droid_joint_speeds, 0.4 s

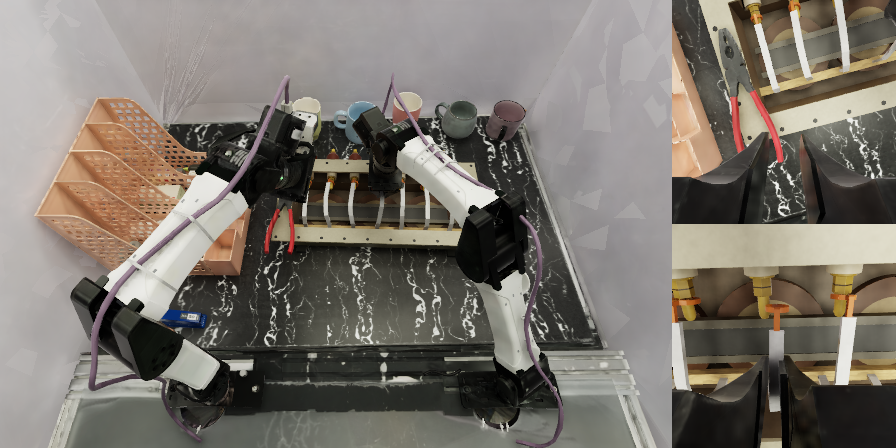R joints 31 132 125 -64 14 34, 436 -62 107, 41 -5 -91, -8 -100 2, 10. L joints -29 90 94 -54 -8 -10, 343 125 249, 62 -19 -76, -29 -96 0, 22. Camera -94 31 847, 51 2 -86, 1 -100 -2

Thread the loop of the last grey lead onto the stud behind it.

[0.05, -0.30, -0.36, 0.16, 0.05, 0.01, 1.00, 0.00, 0.00, 0.00, 0.00, 0.00, 0.00, 0.75]
